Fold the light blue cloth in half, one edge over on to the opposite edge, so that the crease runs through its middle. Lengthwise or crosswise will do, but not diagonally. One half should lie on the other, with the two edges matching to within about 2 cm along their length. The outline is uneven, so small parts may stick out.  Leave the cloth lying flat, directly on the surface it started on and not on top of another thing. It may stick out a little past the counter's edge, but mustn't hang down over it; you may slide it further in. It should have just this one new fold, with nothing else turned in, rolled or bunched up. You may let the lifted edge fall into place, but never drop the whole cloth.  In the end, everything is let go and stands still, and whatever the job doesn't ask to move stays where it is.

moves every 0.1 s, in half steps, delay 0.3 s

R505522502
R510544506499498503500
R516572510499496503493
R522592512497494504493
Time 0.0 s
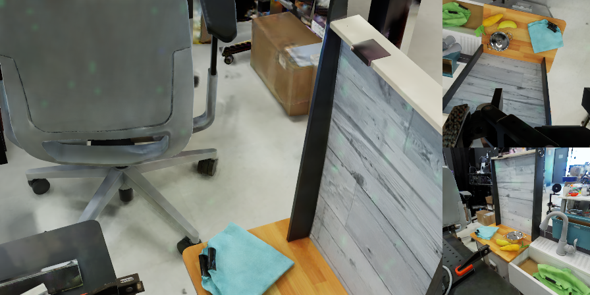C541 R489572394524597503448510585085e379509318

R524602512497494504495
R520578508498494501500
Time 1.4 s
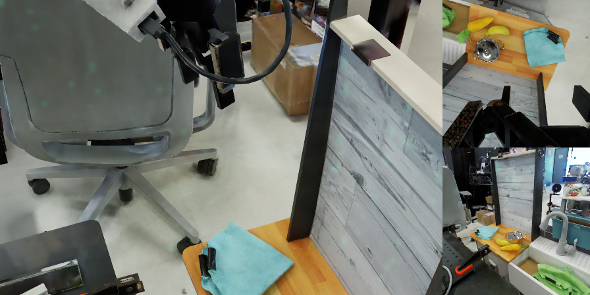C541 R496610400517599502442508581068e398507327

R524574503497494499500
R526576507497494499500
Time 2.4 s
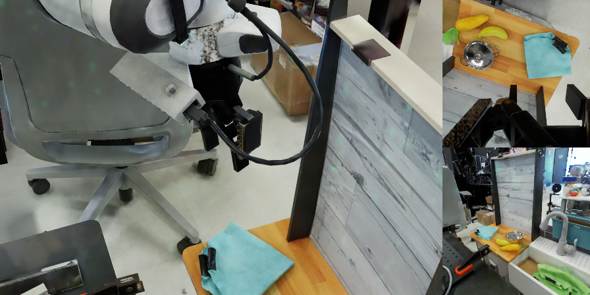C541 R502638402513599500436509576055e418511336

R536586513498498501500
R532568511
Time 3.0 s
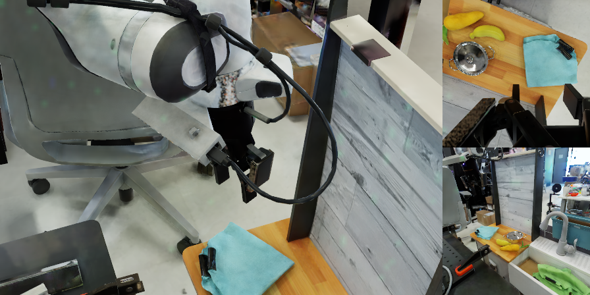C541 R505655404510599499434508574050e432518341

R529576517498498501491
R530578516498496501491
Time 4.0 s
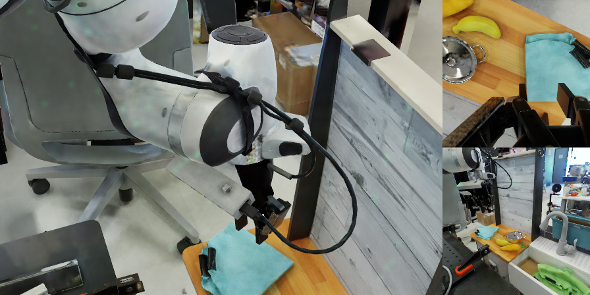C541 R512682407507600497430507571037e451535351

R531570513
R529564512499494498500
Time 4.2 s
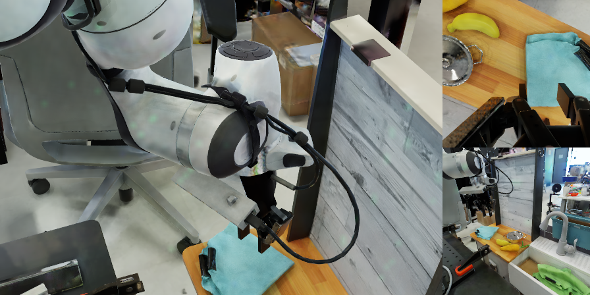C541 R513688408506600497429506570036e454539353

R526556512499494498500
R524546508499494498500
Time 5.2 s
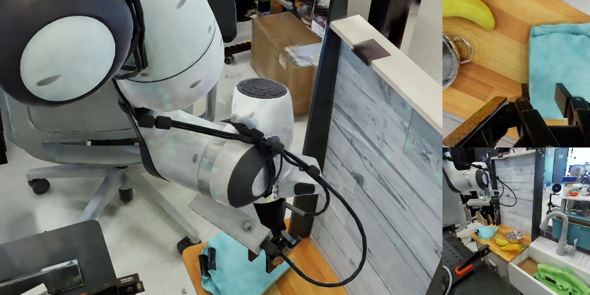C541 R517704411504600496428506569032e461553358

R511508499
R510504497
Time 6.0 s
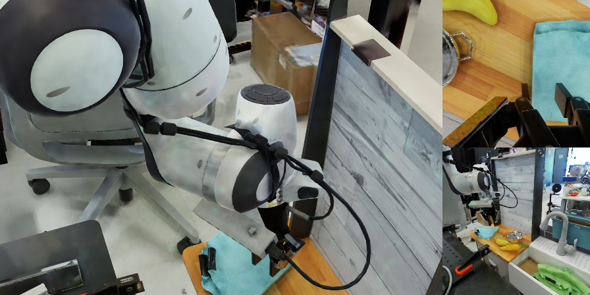C541 R518706411504600496426506567032e462556358

hold
hold
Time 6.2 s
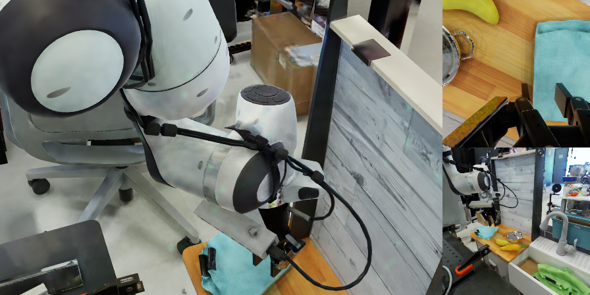C541 R519707411505600496426506567032e462556358

R500520500
R502536499
R502538499
R503544501
R505540502
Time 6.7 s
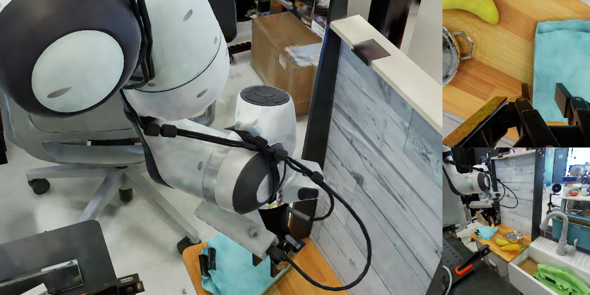C541 R519707411505600495426507567032e462556359

R505536502
R505532502
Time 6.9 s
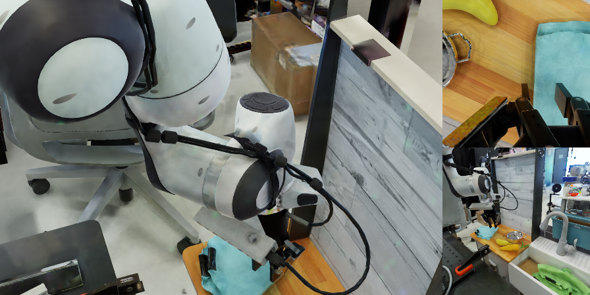C541 R518710410505600495426507567032e463558359

R505526502
R504524503
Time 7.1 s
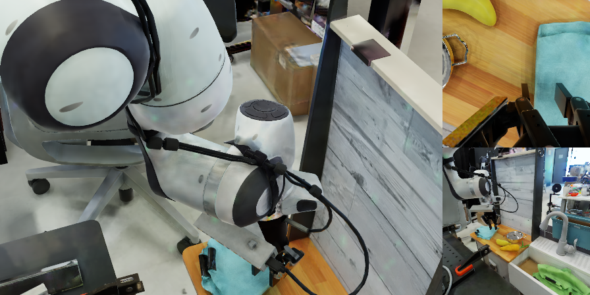C541 R518713410505600495426506567032e463561360

R504522503
R504522503
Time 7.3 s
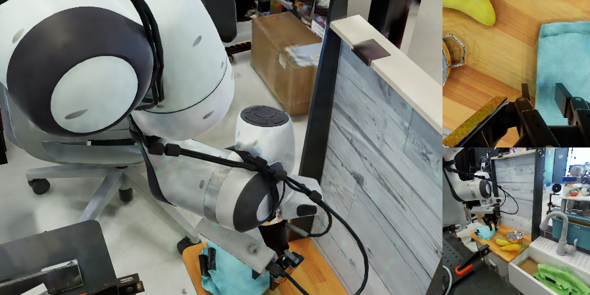C541 R519716410505600495426506567032e464563360

R504518503
R501512502
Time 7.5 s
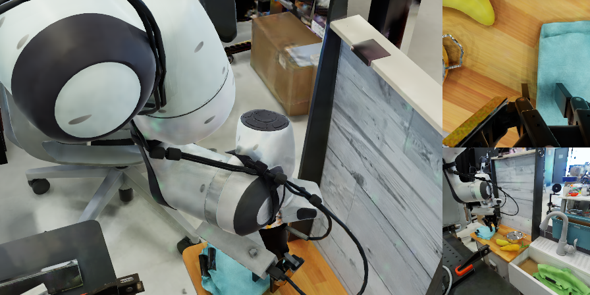C541 R519717410505600495426506567032e464564360

R501508502
hold
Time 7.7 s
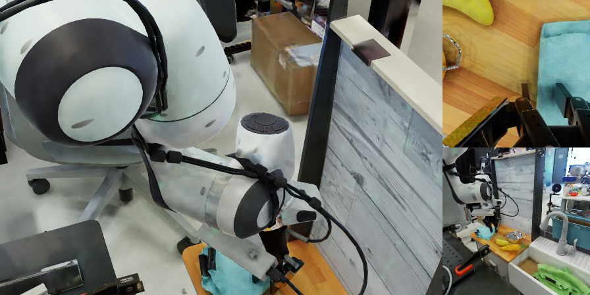C541 R519719410505600495426506567032e464565361

hold
hold
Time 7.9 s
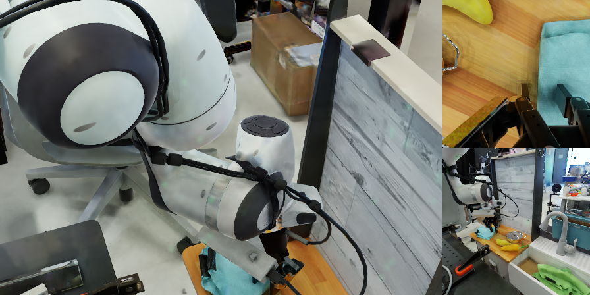C541 R519720410505600496426506567032e465566361

R500502500500502500468
R500502500500502500468
R500502500500502500472
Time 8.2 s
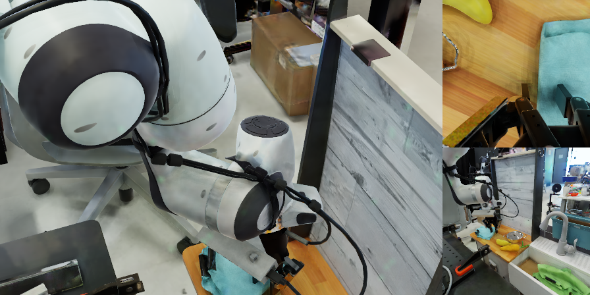C541 R519720410505600496426506566032e465566361

R499502498500502500481
R499502498500502500490
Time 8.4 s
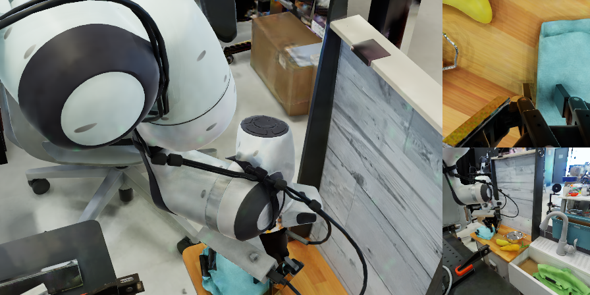C541 R519720411505600496426507566024e465566361

R499502498500502500491
R499502498500502500491
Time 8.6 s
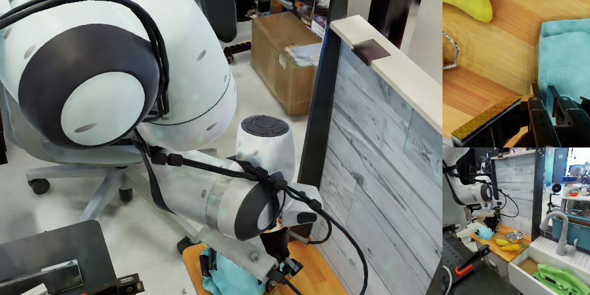C541 R519720411505600496426507566010e465567361

hold
hold
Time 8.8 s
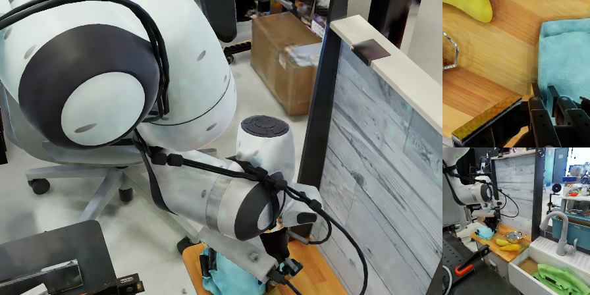C541 R519720411505600496426507567009e465567361

hold
hold
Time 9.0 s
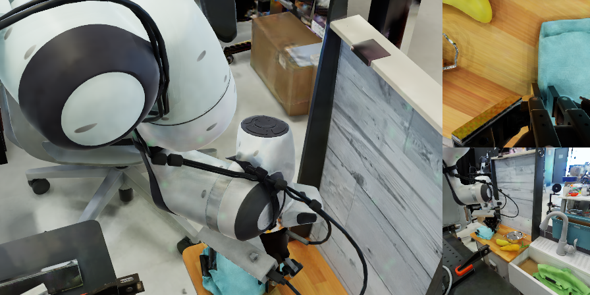C541 R519720411505600496426507567009e465567361

R498492501496500497491
R496482502493500495491
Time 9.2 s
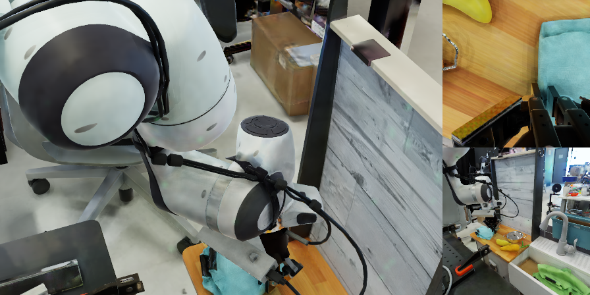C541 R519720411505600496426507567009e465567361

R492466506490500489491
R488452508487500487491
R487436509485500483491
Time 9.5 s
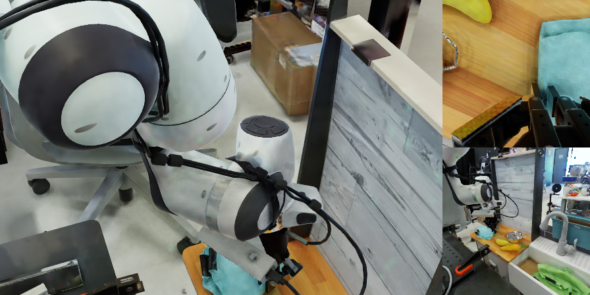C541 R519720411505600495426507567009e464567362

R485424505482500482491
R488418495479500481491
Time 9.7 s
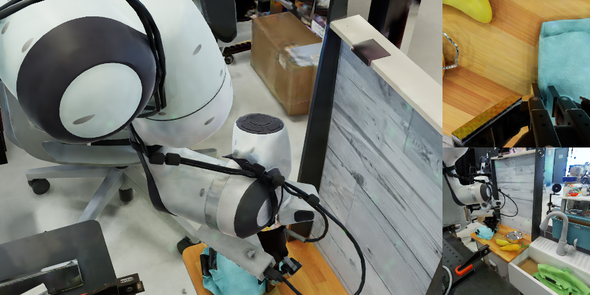C541 R519720411507600494427509567009e464566363

R490418485479500481491
R492420479478502482491
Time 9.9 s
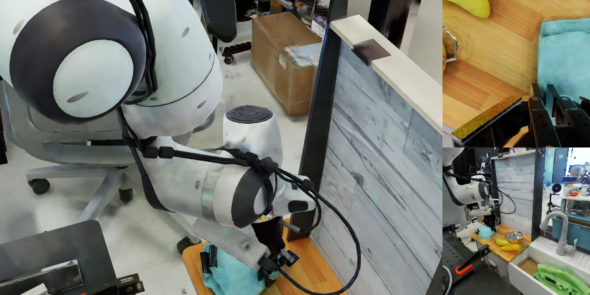C541 R519718413512599490427516567009e460565368

R489426479478502482491
R486434480478502482491
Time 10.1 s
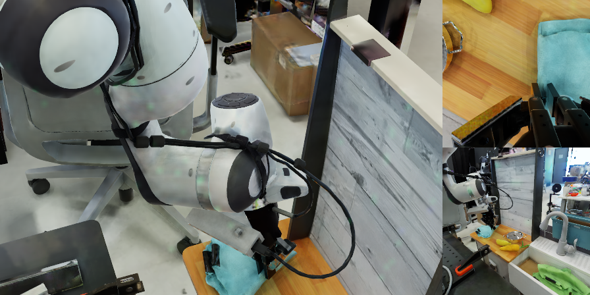C541 R519715414517598487428521566009e457563370

R481440485478502482491
R480452488483504488491
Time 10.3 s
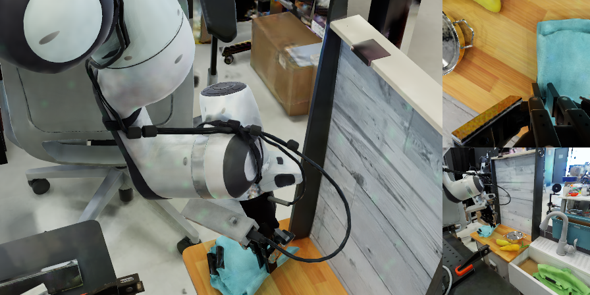C541 R520711414522596483429528564009e453560374

R482462487488504495491
R486470485493502499491
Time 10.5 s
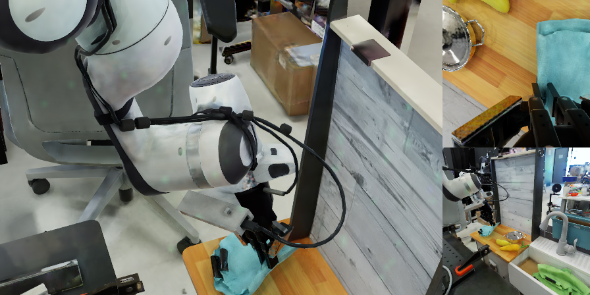C541 R520708414527594479430534563009e449558376

R490472480494502501491
R493472481
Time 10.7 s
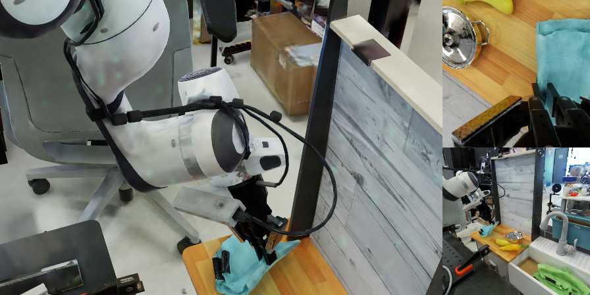C541 R519705414532591474432541561009e445557379

R490474485
R488476490
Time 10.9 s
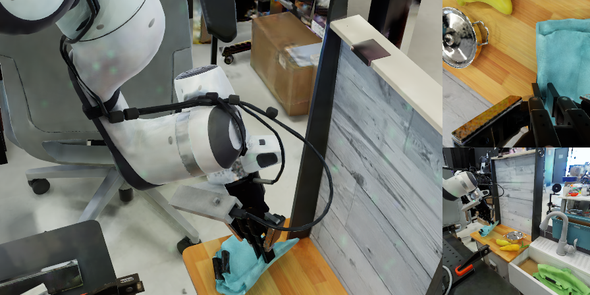C541 R519705414532591474433541561009e444557380

R488482495
R490490498
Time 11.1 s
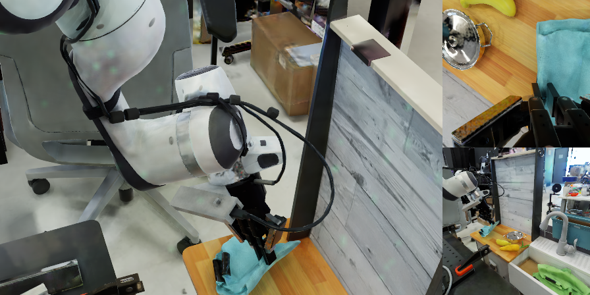C541 R519704413532591472433542561009e444557380

R491498500
R495502503
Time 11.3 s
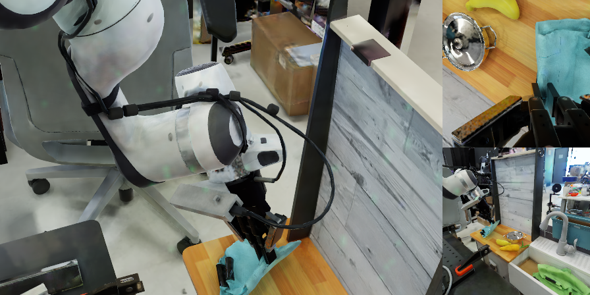C541 R519702412532590471433543561009e444555379

R499506503
R502504504
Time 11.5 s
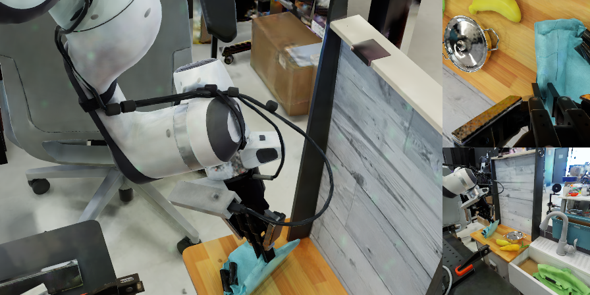C541 R518701412532590471433543561009e443554379

R504504503
R505504502
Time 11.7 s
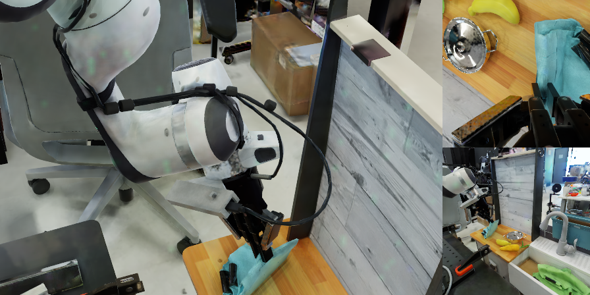C541 R517701412531590471433543561009e443553379

R505504502
R505504502
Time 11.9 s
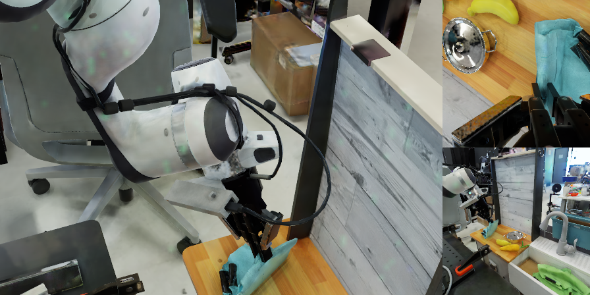C541 R517701412531590471433543561009e443553379

R505504502
R505504502
R505504502
R504504503
R504504503
R504504503
R502504504
R502504504
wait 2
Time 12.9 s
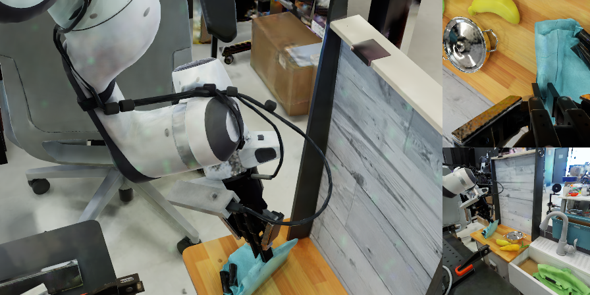C541 R518701412531590471433543561009e443554379

hold
hold
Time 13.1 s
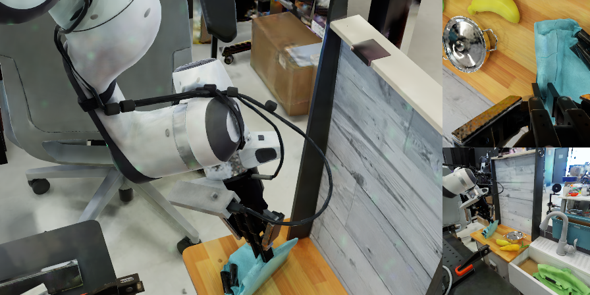C541 R518701412531590471433543561009e443554379

hold
hold
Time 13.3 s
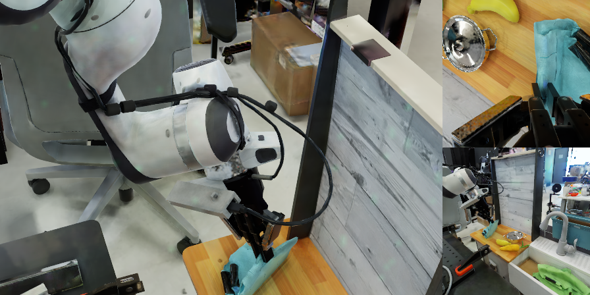C541 R518702412531590471433543561009e443554379

R487496509496500496491
R474492520490500489491
R461492533485500483491
R455494543482502478491
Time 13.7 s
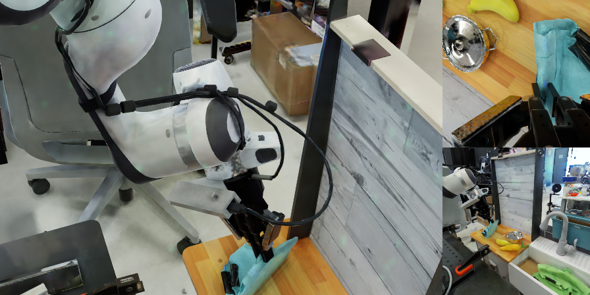C541 R518702412531590471433543561009e443554379

R454500546480502474491
R457508544481502471491
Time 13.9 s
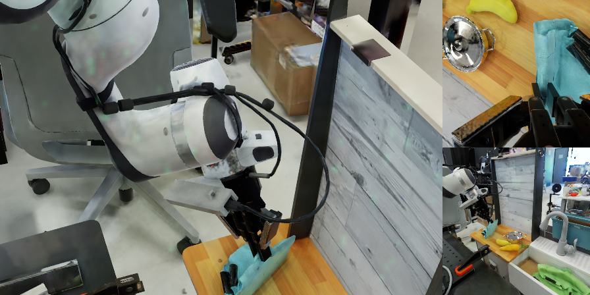C541 R516702413532590470433544559009e442554380

R464518540482500473491
R472526539484500472491
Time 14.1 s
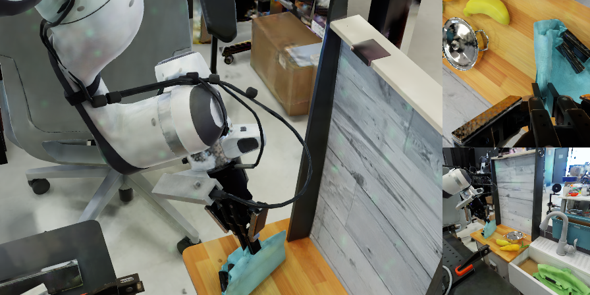C541 R511701417535587466434549557009e438555383

R480530535486500476491
R485530532488500477491
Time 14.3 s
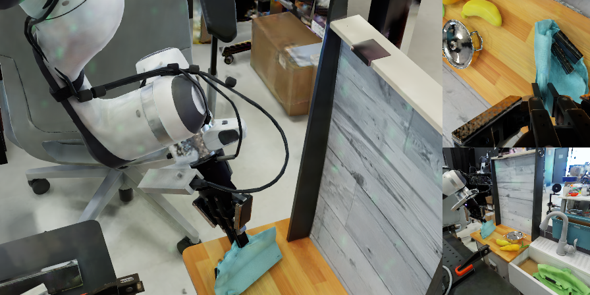C541 R507702420539584462437555555009e433557387

R497520524493500481491
R500518522494500483491
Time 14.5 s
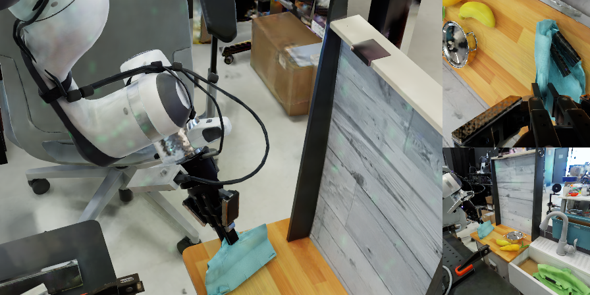C541 R503704423543580458439560552009e429560390

R503514519494500483491
R505510515495500485491
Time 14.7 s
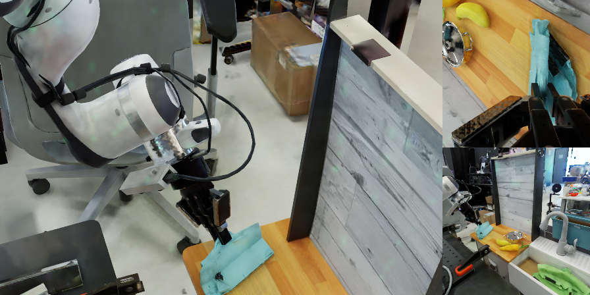C541 R501706425545578456441563551009e427563393

R503512514496500488491
R502512513499500489491
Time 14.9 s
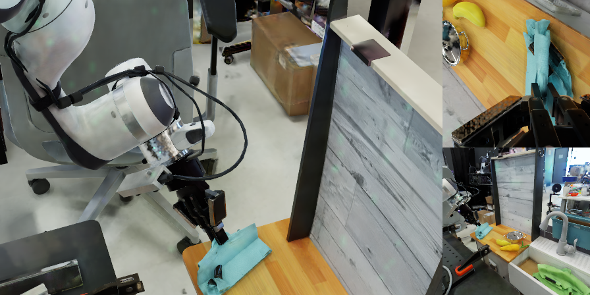C541 R499709427547576455443565549009e426567394

R502512513500502491491
R502506508500502491491
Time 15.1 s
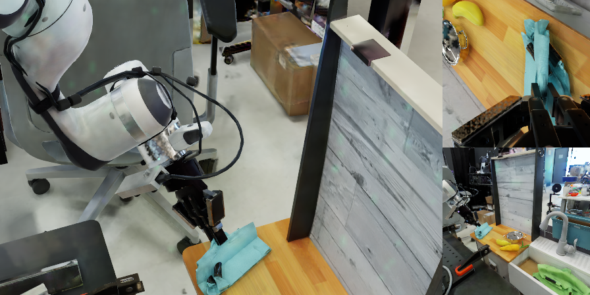C541 R499710428548574454444567548009e425569395

R502508508501502493491
R499510507501502493491
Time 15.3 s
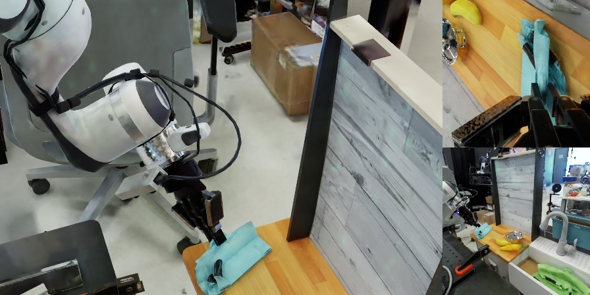C541 R498711428549574453444568548009e424571396

R497514508501502493491
R496512506499502494491
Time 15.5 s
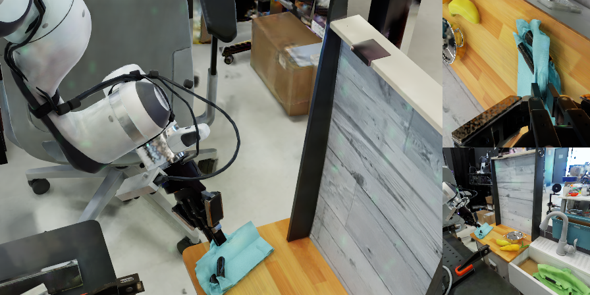C541 R498712429549573453444568548009e424572396

R498508505
R497502504
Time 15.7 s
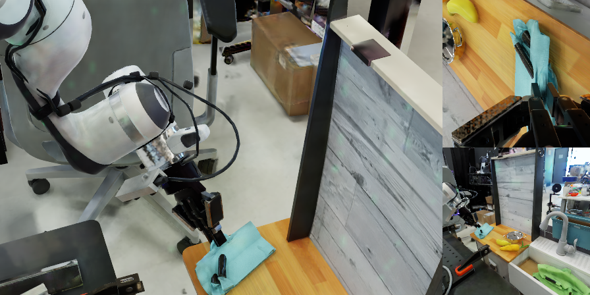C541 R498713429550573453445568548009e424573396

R497500504
R497498504
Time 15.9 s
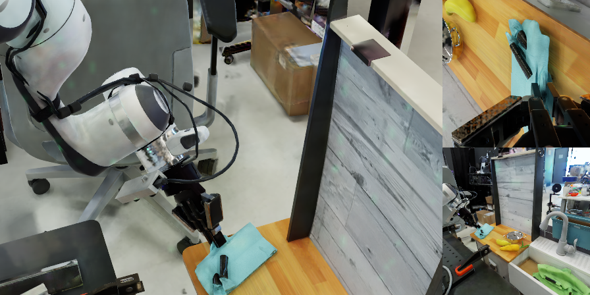C541 R498714429550573453445568548009e424574397

R496496502
R496498502
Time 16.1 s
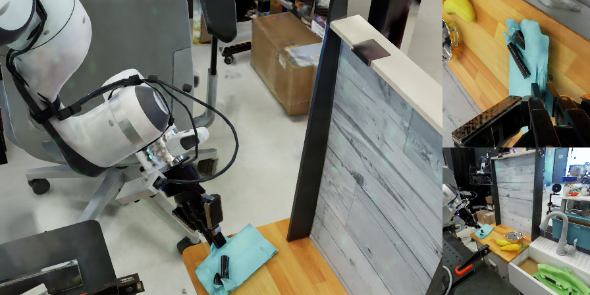C541 R498714430550573453445569547009e424575397

hold
hold
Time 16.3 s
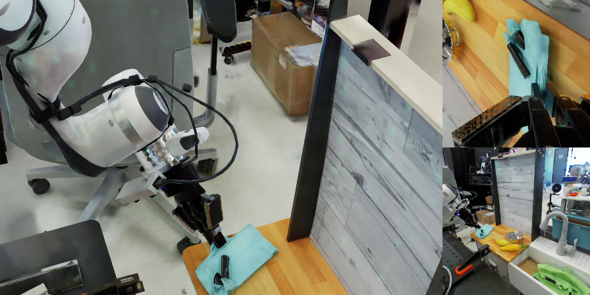C541 R498714430550572453445569548009e424575397

R504498498
R505498497
